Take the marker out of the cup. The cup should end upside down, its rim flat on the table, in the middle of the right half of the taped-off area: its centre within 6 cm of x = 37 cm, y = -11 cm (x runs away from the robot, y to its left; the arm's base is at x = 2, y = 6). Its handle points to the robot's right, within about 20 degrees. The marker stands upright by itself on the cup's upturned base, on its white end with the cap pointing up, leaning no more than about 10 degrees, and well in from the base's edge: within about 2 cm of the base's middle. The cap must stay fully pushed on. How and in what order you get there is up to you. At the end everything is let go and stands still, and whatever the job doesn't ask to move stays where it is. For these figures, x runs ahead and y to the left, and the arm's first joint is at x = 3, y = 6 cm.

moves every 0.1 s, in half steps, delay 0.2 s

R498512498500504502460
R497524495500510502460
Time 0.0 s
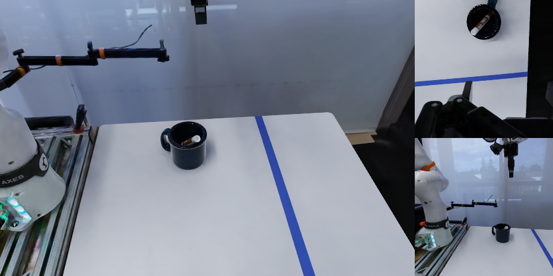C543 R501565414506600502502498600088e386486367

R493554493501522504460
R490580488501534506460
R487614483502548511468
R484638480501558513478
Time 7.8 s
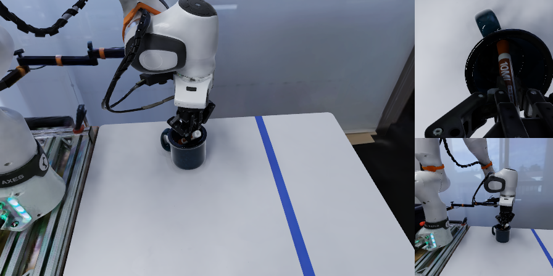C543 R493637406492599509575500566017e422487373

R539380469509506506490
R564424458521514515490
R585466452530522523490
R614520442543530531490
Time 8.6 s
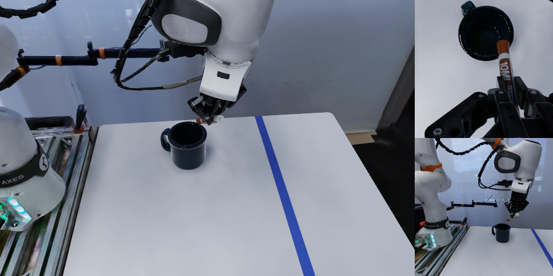C543 R508617393484594531586498551017e421487367

R656650447562538527490
R649646449559534522490
R641640452556532518490
R621626460547528512490
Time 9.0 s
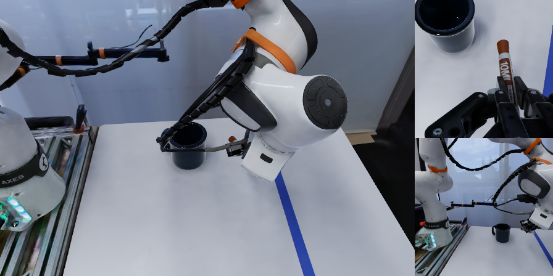C543 R529635383481576562596500529017e453503357

R603614468541522509490
R575596481529516506490
R557582491522510503490
R539566500514506501490
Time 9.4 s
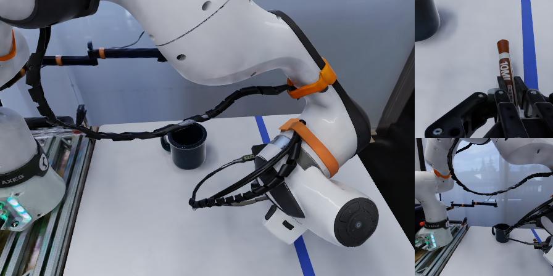C543 R541648377485564576598501519017e468520347

R528554504510504500490
R520542502508504500490
R515534499508504500490
R513530499508504500490
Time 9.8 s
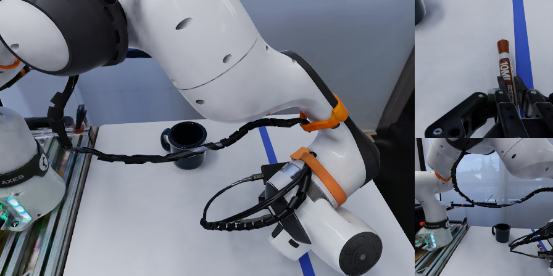C543 R545656377486560579599501517017e473529344

R511526498508504500490
R509524498508504502490
R509524498508506502490
R509524498508506502490
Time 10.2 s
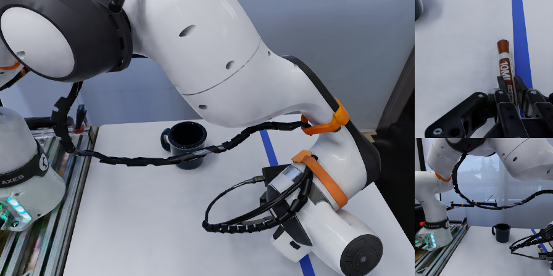C543 R546657377486560579599500517017e474531344

R506522499506504501490
R504516499
R504508501
R504500501
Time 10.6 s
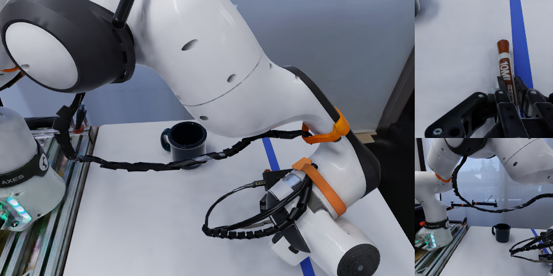C543 R546659377487558580599501515017e474533342

R502496500
R500496502
R498498502
R496498501
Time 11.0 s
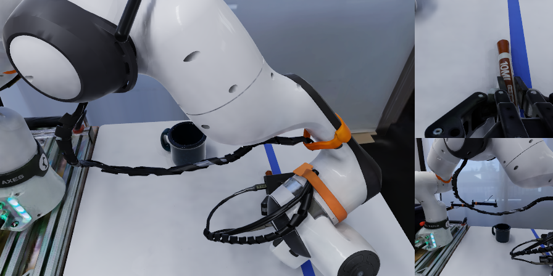C543 R547660377488557581599500515017e475535342

R496498499
R496498499
R496498499
R496498499
R496498499
R496498499498500500521
R496498499498500500521
R496498499498500500521
R496498499498500500512
